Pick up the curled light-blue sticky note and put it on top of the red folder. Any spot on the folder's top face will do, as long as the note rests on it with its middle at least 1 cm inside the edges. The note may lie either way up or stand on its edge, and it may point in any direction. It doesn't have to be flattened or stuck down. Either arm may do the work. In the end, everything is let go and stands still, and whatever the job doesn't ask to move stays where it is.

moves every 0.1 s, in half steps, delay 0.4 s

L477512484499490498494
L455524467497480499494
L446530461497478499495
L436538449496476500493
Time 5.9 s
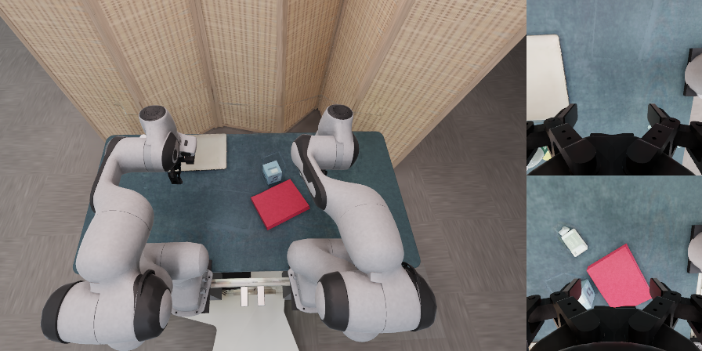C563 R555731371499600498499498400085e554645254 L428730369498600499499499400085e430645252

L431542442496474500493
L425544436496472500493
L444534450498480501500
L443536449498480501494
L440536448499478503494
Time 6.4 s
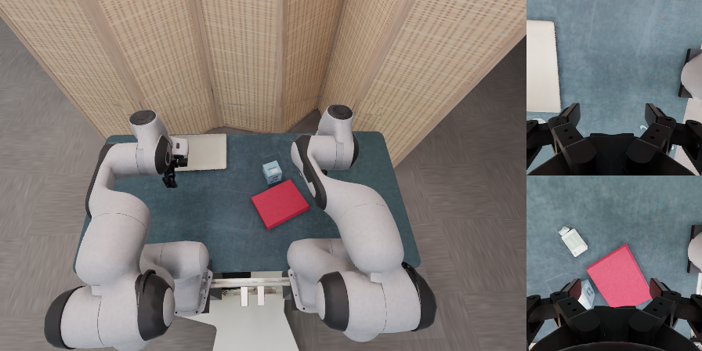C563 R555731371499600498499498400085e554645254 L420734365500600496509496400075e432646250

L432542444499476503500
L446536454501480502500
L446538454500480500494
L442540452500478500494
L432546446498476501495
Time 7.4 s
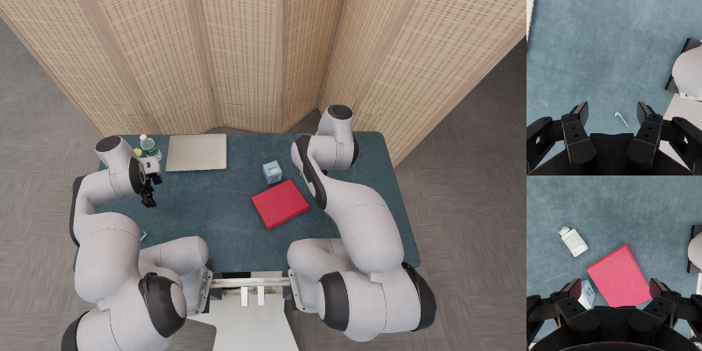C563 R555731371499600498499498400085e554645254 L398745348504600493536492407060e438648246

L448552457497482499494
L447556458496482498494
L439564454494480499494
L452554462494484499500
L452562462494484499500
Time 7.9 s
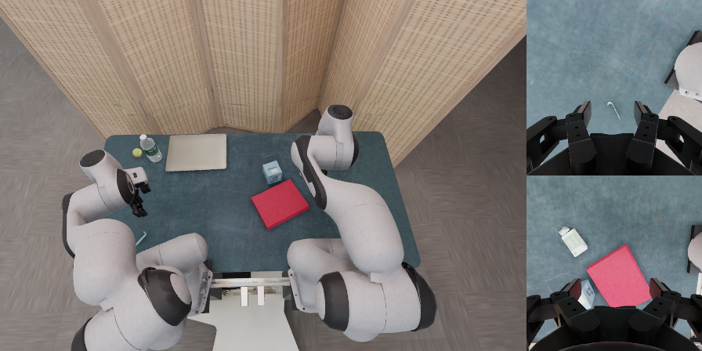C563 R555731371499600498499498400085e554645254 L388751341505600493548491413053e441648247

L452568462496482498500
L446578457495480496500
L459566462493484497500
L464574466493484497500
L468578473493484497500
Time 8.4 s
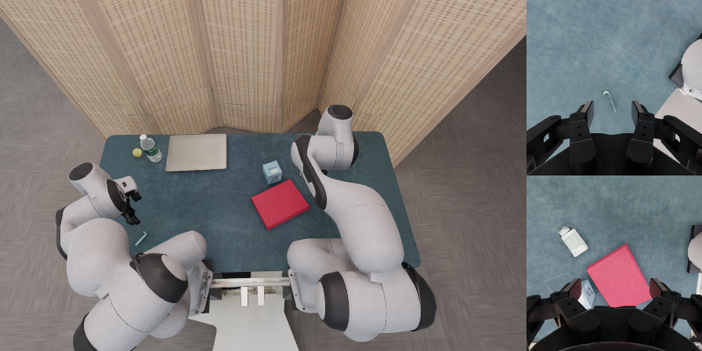C563 R555731371499600498499498400085e554645254 L379759335507600493558490419047e440645254

L469582475493482497500
L474580474493484497500
L482572480493484497500
L490562485493484497500
L495552492496484498500
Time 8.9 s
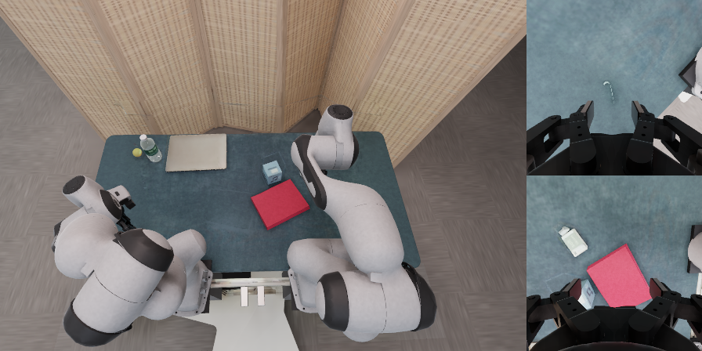C563 R555731371499600498499498400085e554645254 L372770330510599494567489427047e434640264

L497544495496486498500
L498536497498486497500
L501532497498488497500
L499530498498488497500
L500530500497490499500
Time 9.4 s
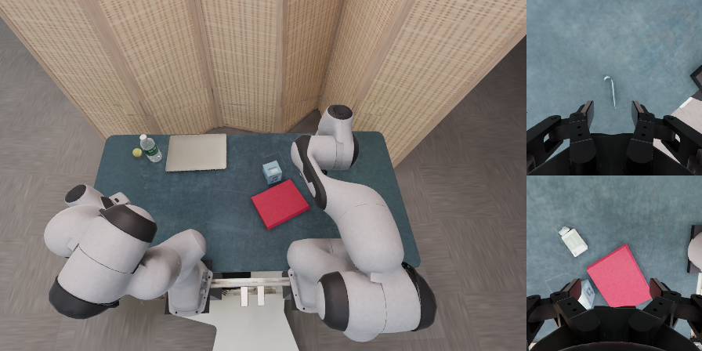C563 R555731371499600498499498400085e554645254 L369780327511599492573486433047e426638275

L498528501497492499500
L501522502497494499500
L501518502
L501512502
L501510502
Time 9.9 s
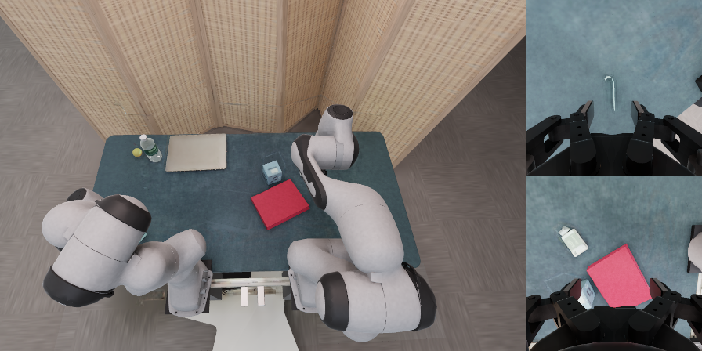C563 R555731371499600498499498400085e554645254 L369785326513599493577486437047e423638279

L499508503
L499508503
L499508503
L501506502
L500504500
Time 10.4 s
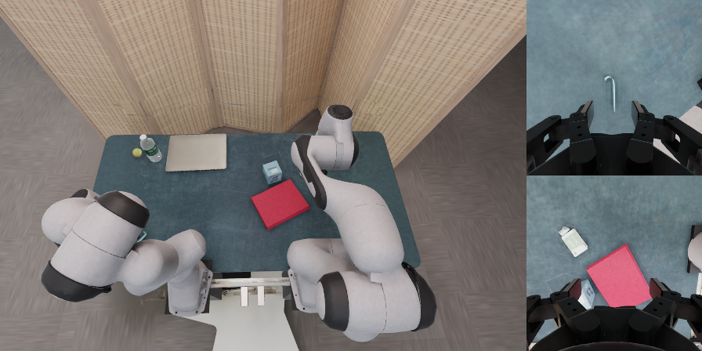C563 R555731371499600498499498400085e554645254 L369786326513599493577485438047e421637281

hold
hold
hold
hold
hold
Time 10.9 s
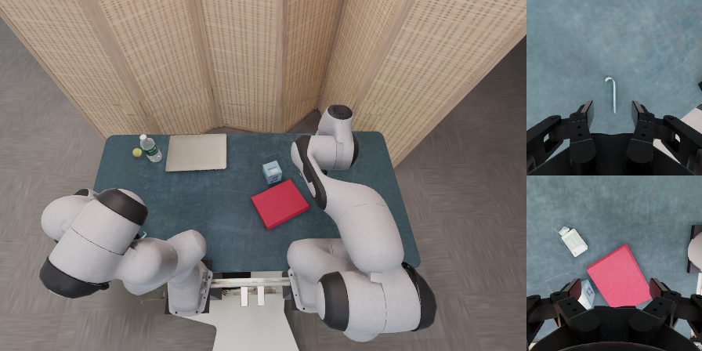C563 R555731371499600498499498400085e554645254 L369787327513599492578485439047e420638283

L503520493
L506542487501500497500
L511564483
L515578479
L514574481496504498500
L511566483496506498500
L506544487496506498460
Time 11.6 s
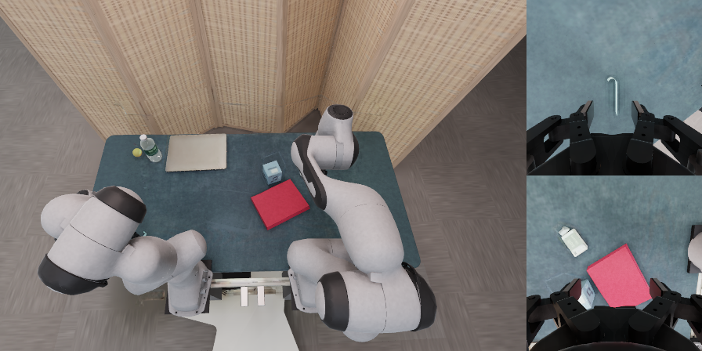C563 R555731371499600498499498400085e554645254 L368789327514599493579485441047e418638286

L503526491497506499460
L500510496497506499460
L498502501500506500465
L499500503502506499474
L501500502502506499483
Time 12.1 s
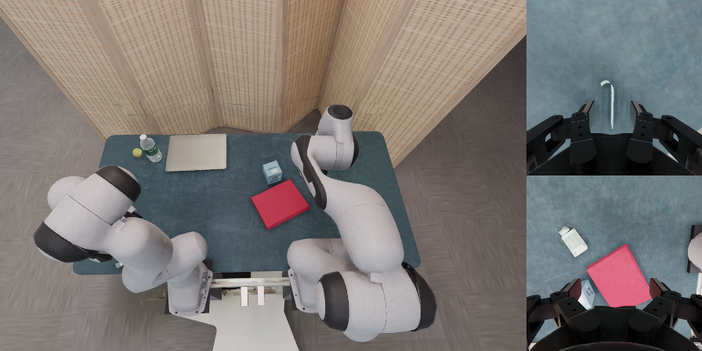C563 R555731371499600498499498400085e554645254 L371800324515599493580483442039e411640299

L503500501502506499492
hold
hold
hold
hold
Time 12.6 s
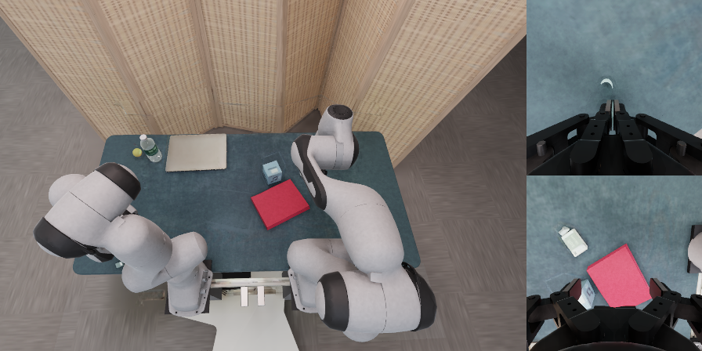C563 R555731371499600498499498400085e554645254 L370801324515599492579483441002e411640301

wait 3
L503476501
L503450501
L517420515
L533394529
L531408525503496498498
L524432515504496500498
L519462500
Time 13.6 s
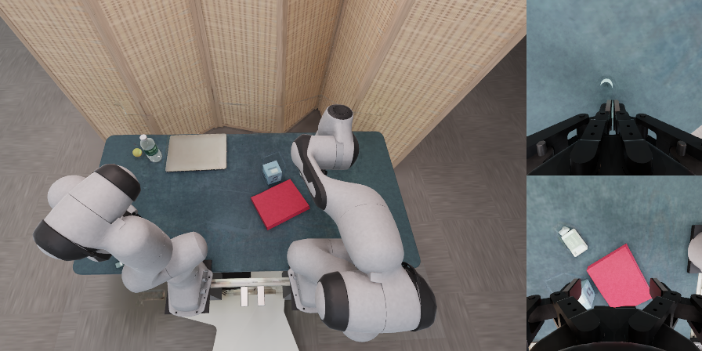C563 R555731371499600498499498400085e554645254 L370799324514599490577483439002e412640298

L517482486
L517492482
L515494483
L511492488
L507492493
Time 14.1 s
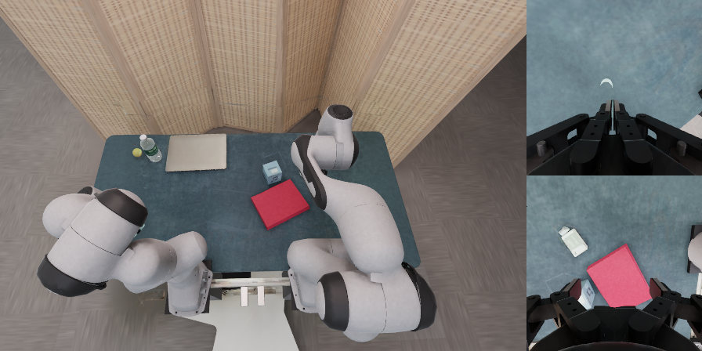C563 R555731371499600498499498400085e554645254 L372788330514599494577485439002e420638283

L503494498
L503496501
hold
hold
hold
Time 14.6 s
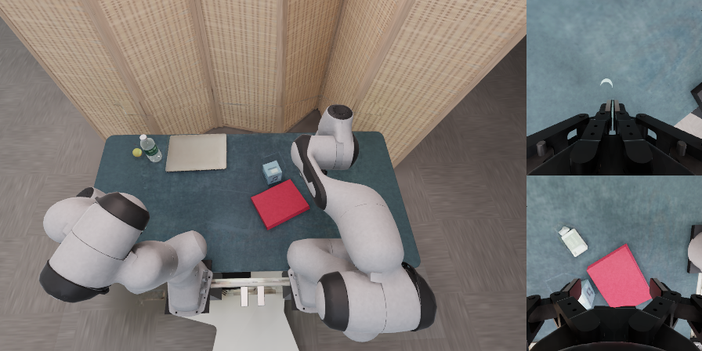C563 R555731371499600498499498400085e554645254 L374787328515599492578483440002e421638281

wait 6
L517502522
L538500544
L550500558501500502498
L564498573
L567498578504498502498
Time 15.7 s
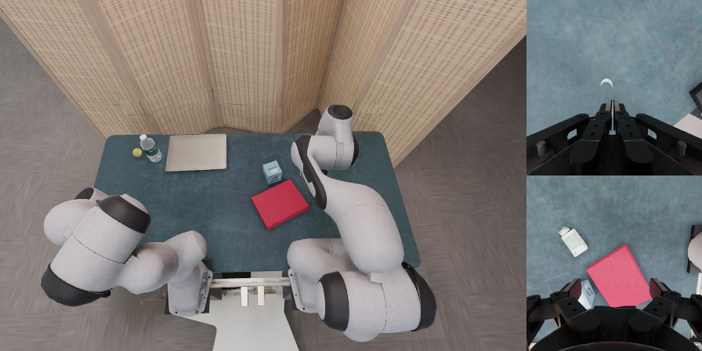C563 R555731371499600498499498400085e554645254 L374786328515599492578484440002e422638279

L569496581507498503498
L552498566507498503498
L552498566508496502498
L553498571508496502498
L560498578509496503498
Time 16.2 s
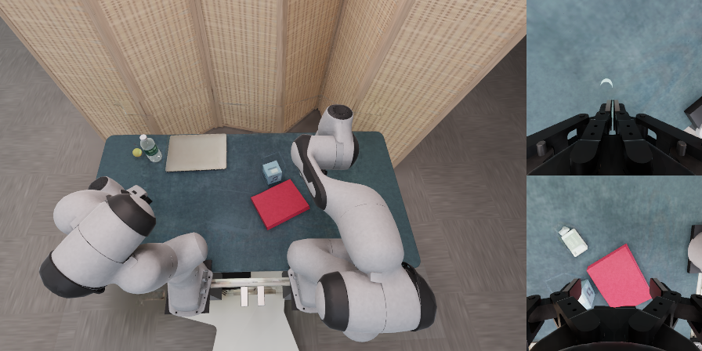C563 R555731371499600498499498400085e554645254 L383786337513599490577484439002e423637281

L549498568507498503498
L555500567507498503498
L560500566507496503498
L569502570507496503498
L557504558507498503498
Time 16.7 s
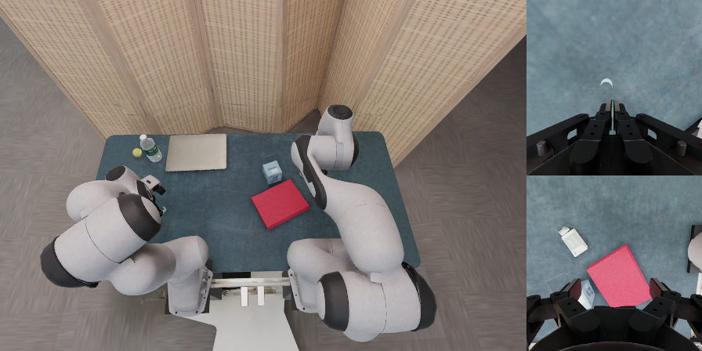C563 R555731371499600498499498400085e554645254 L394785348512599492578486439002e424637284

L561504551507498503498
L570504545507496503498
L582502545507496503498
L569504536506496501498
L575504528506498501498
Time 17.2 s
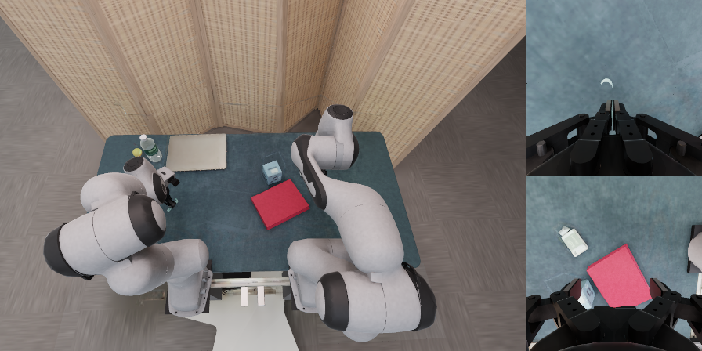C563 R555731371499600498499498400085e554645254 L406784357510599494578488438002e425637286

L580504520506496501498
L589504516508496502498
L575504513508496502498
L579502508508498502498
L581500504507498500498
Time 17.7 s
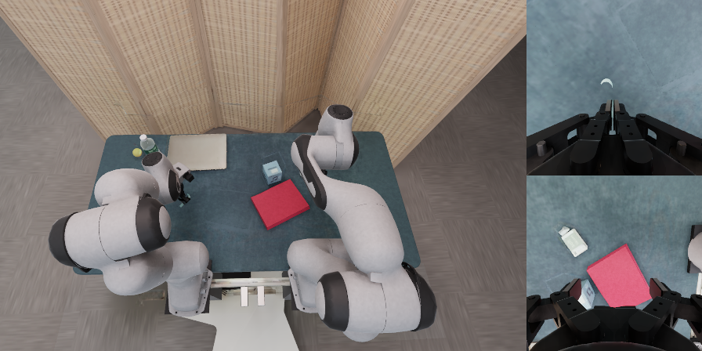C563 R555731371499600498499498400085e554645254 L420784362508599494578490438002e427637287

L591498505507496500498
L577498505509496499498
L579498504510496501498
L583498503510496501498
L592498502509496499498
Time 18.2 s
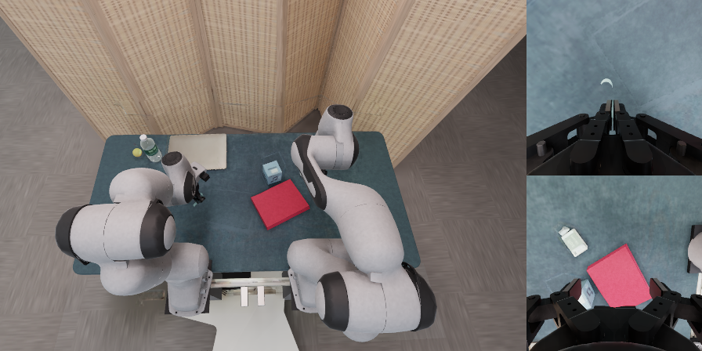C563 R555731371499600498499498400085e554645254 L435784362506600495578492438002e430637287

L576498503507498500498
L580498505507498500498
L585496509507496500498
L598496511508496497498
L584498512508498497498
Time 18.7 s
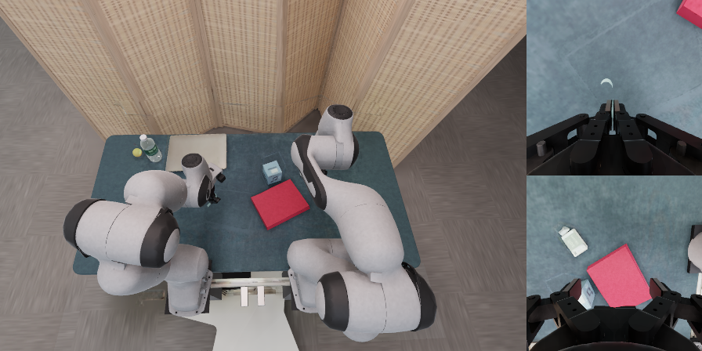C563 R555731371499600498499498400085e554645254 L450784362504600496578494438002e432637286

L589502512505498497498
L591504512505496497498
L603504512505496497498
L587504513
L591504512
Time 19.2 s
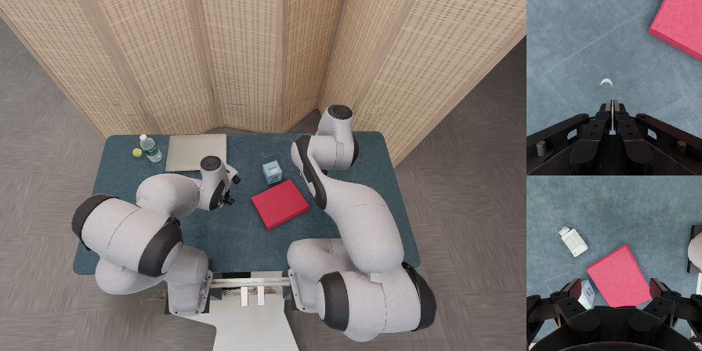C563 R555731371499600498499498400085e554645254 L464783360502600499578498438002e435637286

L593506511503498498498
L603506512504498500498
L589506512
L593508511
L596508509
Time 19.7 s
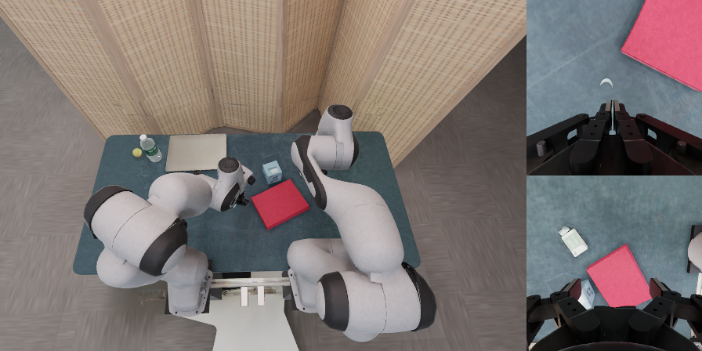C563 R555731371499600498499498400085e554645254 L478782360501600500579499439002e438638289

L605510508
L591510508
L590522506
L583532506
L580538505
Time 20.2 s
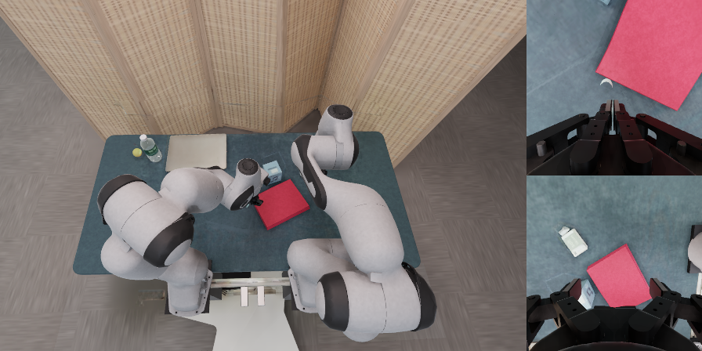C563 R555731371499600498499498400085e554645254 L493782360500600503579502439002e441638295

L575538506
L566534507497500495498
L549536509498500494498
L535536510498498494498
L526534511498498494498
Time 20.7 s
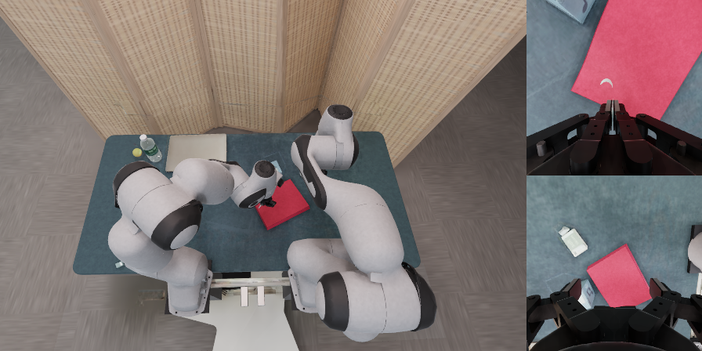C563 R555731371499600498499498400085e554645254 L506785359499600503579503439002e445640304

L522532512498498494498
L522530512501498494498
L522530512501500494498
L523528509501500494498
L520524509500500493498
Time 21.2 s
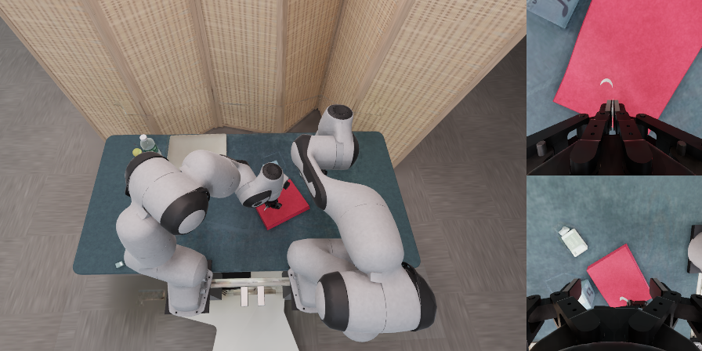C563 R555731371499600498499498400085e554645254 L511789359499600502579502439002e447643312

L520518509500498493498
L517514511501498494498
L517510511
L518508512
L518508510
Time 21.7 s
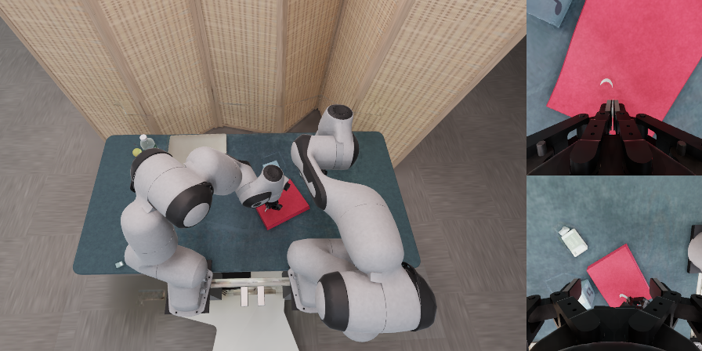C563 R555731371499600498499498400085e554645254 L512793359499600502579502439002e449645315

L517508511
L514508507
L509506506
L505504504
hold
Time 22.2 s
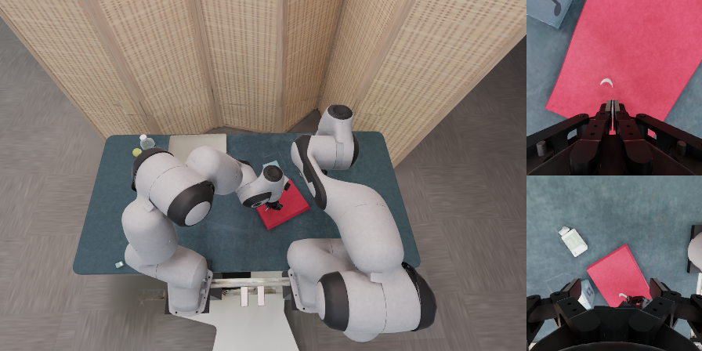C563 R555731371499600498499498400085e554645254 L513794359500600502579502439002e449645316

hold
hold
hold
hold
hold
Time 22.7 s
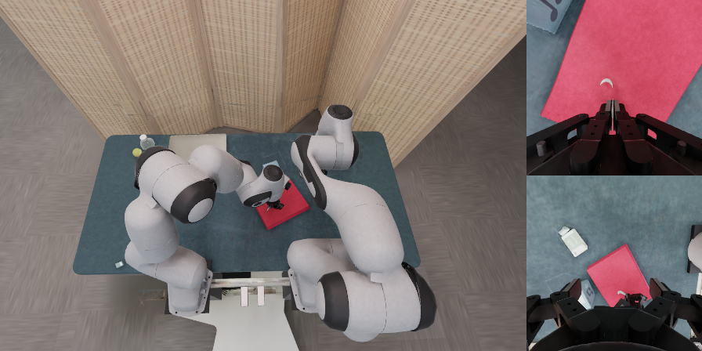C563 R555731371499600498499498400085e554645254 L514795360501600502579500439002e450646318

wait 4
L499498498500500500528
L499498498500500500528
L499498498500500500526
L499498498500500500517
L499498498500500500509
hold
hold
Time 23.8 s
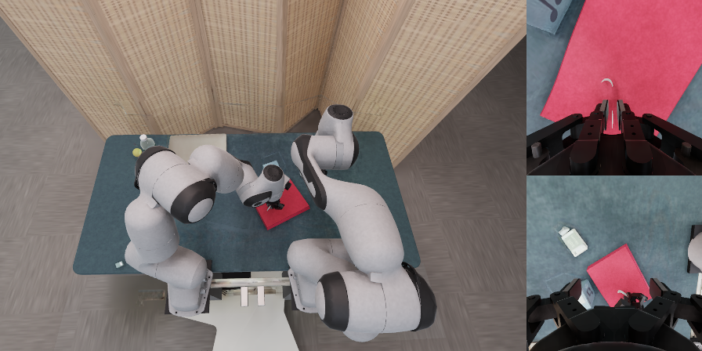C563 R555731371499600498499498400085e554645254 L514795360501600502579500439017e450646318

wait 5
L498478497500500500520
L498456497500500500520
L487418501500502500537
L472388509499502503529
L451366520500502504535
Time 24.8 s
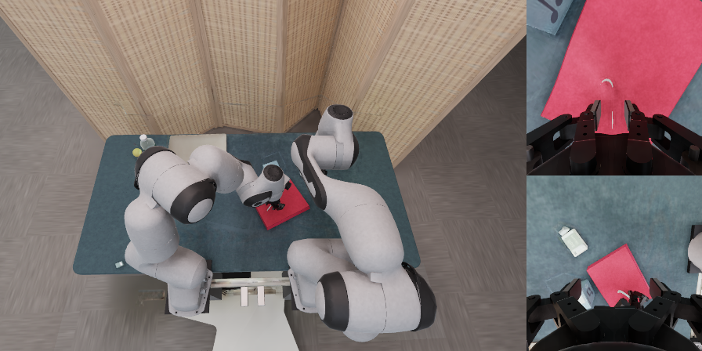C563 R555731371499600498499498400085e554645254 L514794360502600502579500439031e450646317

L438356529502502506527
L445394519502504506518
L459436507500504504510
L473476496
L485500491495502503500
